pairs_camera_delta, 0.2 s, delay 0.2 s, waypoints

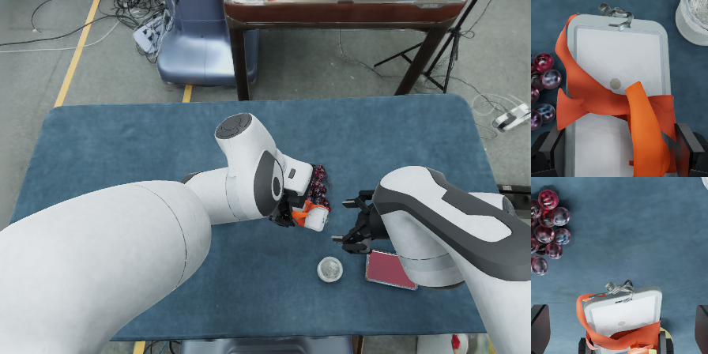R 178 103 711, -52 13 84, -38 85 -37, 80. L 76 83 760, 40 52 76, -37 85 -39, 54. Camera 851, -1 -40 -91

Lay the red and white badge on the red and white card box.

R: position x=-19 y=-4 z=+6 rotation rx=+1.8 ry=-4.5 rz=+0.5 grip=+1 | L: position x=-1 y=+0 z=+0 rotation rx=+0.3 ry=-0.1 rz=-0.1 grip=-16
